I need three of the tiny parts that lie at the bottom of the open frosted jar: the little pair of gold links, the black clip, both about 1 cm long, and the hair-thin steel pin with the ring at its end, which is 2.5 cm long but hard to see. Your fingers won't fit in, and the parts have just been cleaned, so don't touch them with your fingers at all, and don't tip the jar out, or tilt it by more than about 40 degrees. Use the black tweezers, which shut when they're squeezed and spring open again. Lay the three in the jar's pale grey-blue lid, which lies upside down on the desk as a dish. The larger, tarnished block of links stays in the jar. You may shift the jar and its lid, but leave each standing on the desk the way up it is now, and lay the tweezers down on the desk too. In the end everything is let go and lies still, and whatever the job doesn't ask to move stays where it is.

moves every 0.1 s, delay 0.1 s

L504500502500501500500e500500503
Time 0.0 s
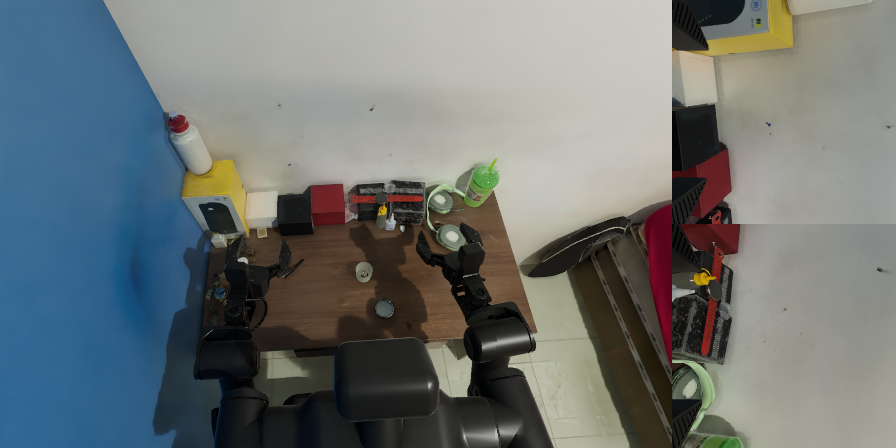C562 R567734376482530594598498520108e586760251 L448732368507525597600502492108e445764242

L516499508500505499500e499500511
L535498515500510497500e498500522
L552496521499514497500e497499533
L567494524499518498500e496496543
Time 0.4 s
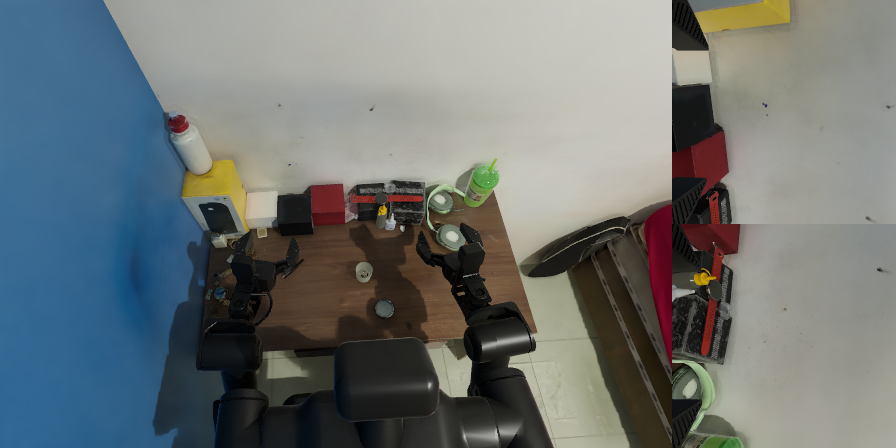C562 R567734376482530594598498520108e586760251 L460732374519525595598499481108e444763249

L579491524499522499500e495492551
L587493520498524501500e494487556
L590495515497525504500e494481560
L589500508496526508500e494474562
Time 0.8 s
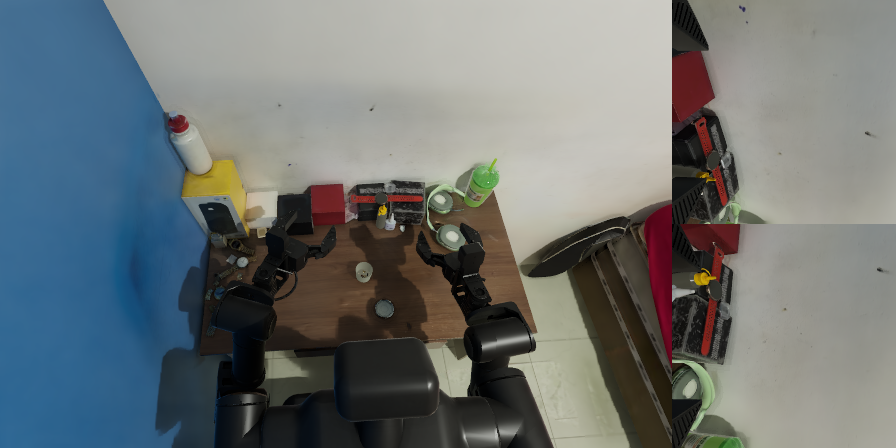C562 R567734376482530594598498520108e586760251 L494729383549528583586498450108e441758270

L581506503495525511500e493467562
L568513501494522514500e492461559
L551520501493518518500e492455555
L532525503493515520500e492451550
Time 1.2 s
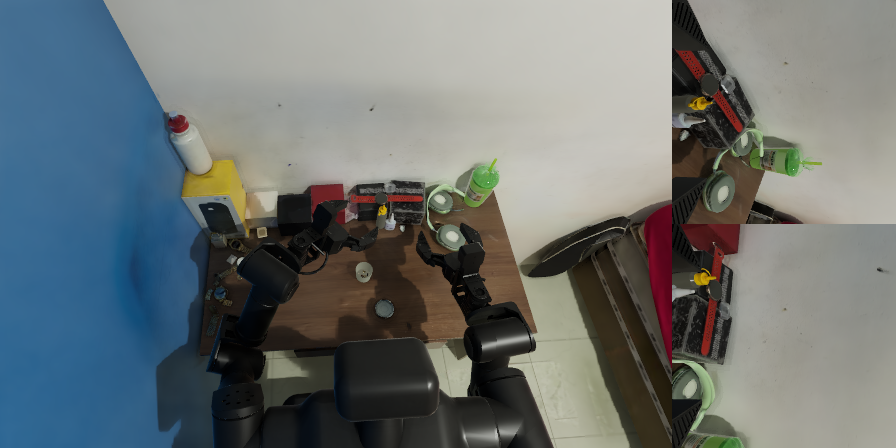C562 R567734376482530594598498520108e586760251 L523734384566546560565505425108e437744292

L513527508493511521500e491448543
L494528514493506522500e491447536
L479524518494502521500e491448530
L467518521494499519500e491450523
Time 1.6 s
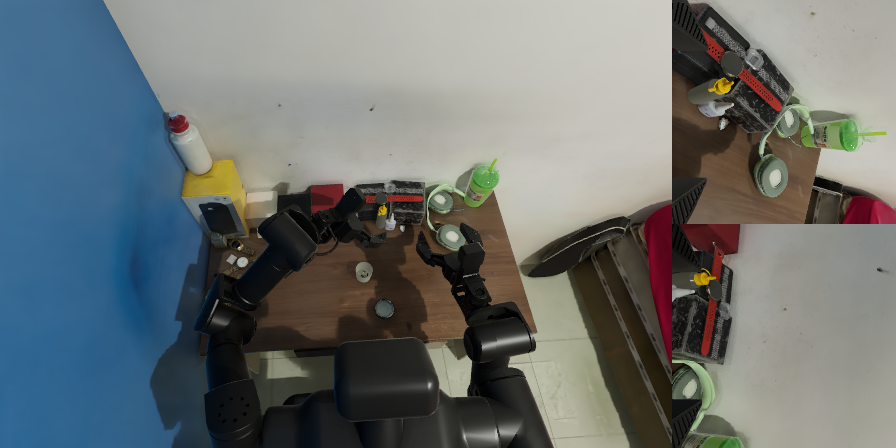C562 R567734376482530594598498520108e586760251 L524745387555569546554513417108e433725307

L460513523494496517500e491454517
L459506522496495514500e493460512
L461502519497495511500e493468507
L469500514498495508500e495477504
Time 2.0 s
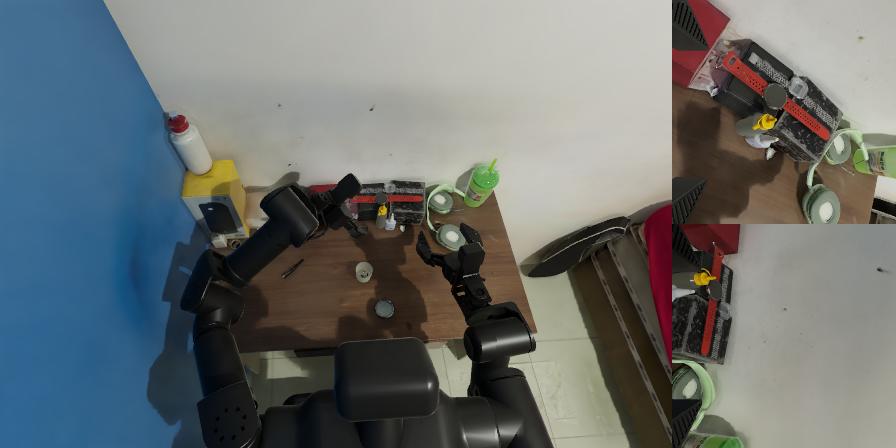C562 R567734376482530594598498520108e586760251 L511748393540581543555516418108e431710313

L480499509499497505500e497486502
L491500504e498494501
L496501502
hold
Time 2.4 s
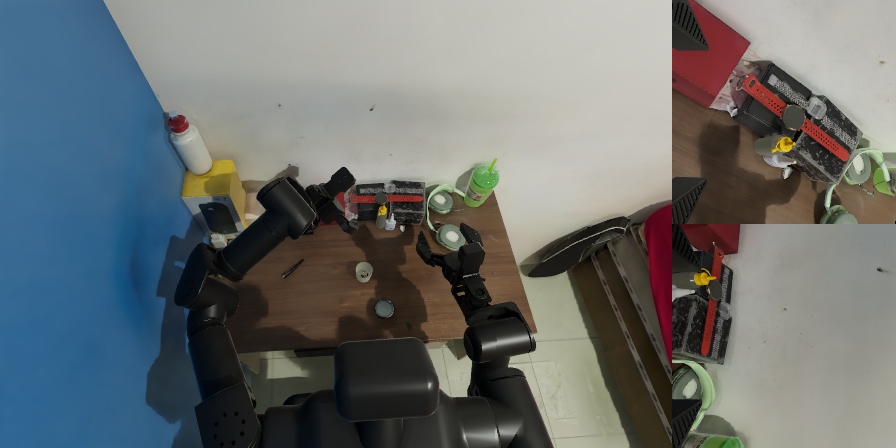C562 R567734376482530594598498520108e586760251 L504748396534584542556518419108e429705314

hold
hold
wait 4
L489505497497498502460
L479511495494497504460
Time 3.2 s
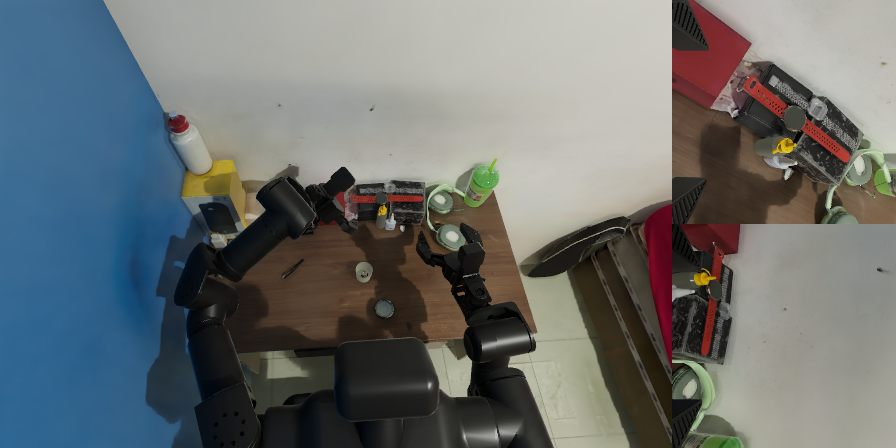C562 R567734376482530594598498520108e586760251 L502749396533585541557517420105e429704314

L472515492492496506460
L470518489491496507460
L475516489492496506466e493486500
L474516487492496506476e494485500
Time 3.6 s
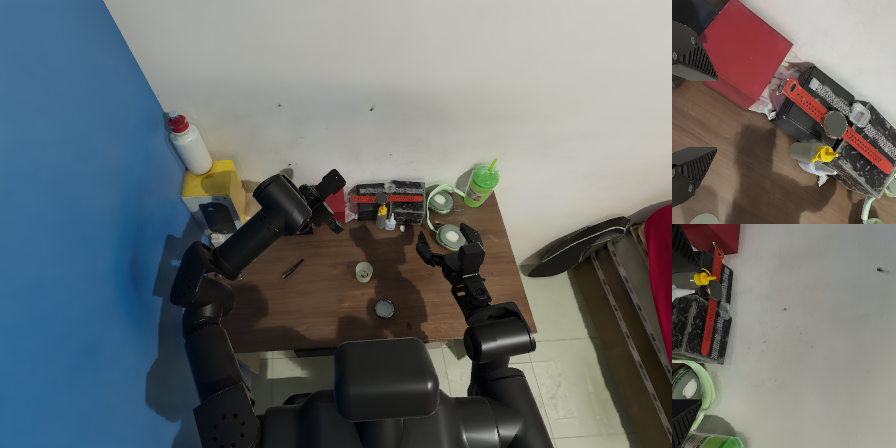C562 R567734376482530594598498520108e586760251 L492756390524592531560511421053e427701314

L470515488492496507487
L474515487493496507495
L477516485492496507500
L475517482491496507500
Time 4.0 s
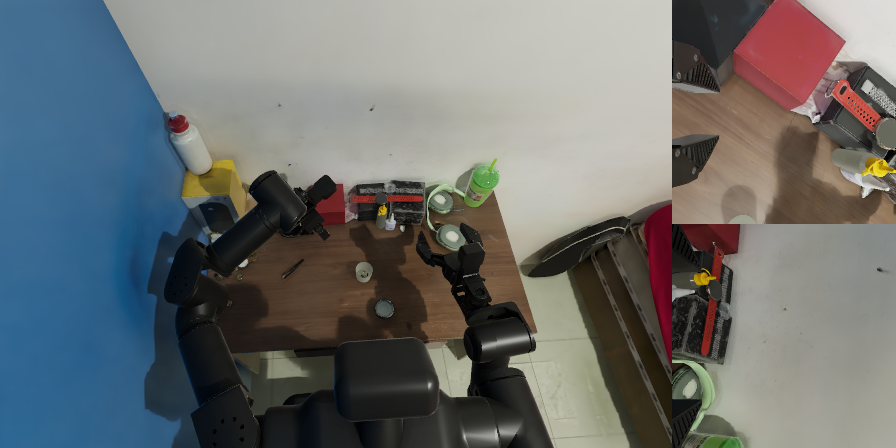C562 R567734376482530594598498520108e586760251 L483762384515597521563507423040e426696313

L473514486493496507500
L474514485493496507500
L474515481491496507500
L475514483492496507500
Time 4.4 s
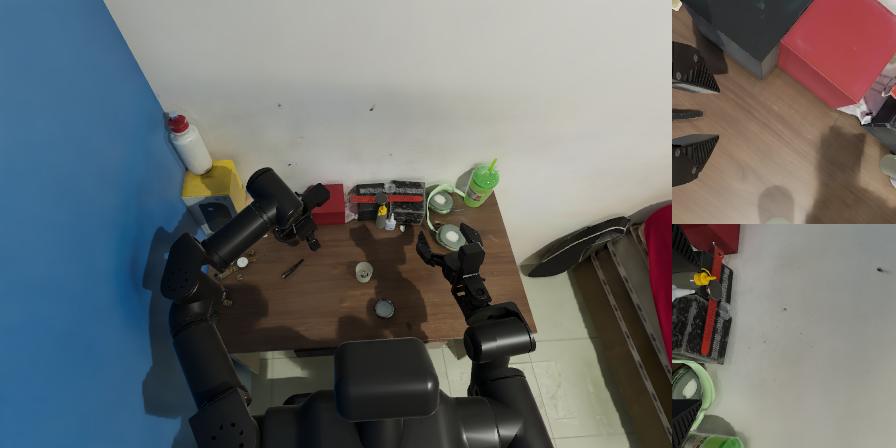C562 R567734376482530594598498520108e586760251 L474768377507599511566504425040e425692314

L475513483492496508500
L476513481492496507500
L479512483493496507500
L486508489496498505500
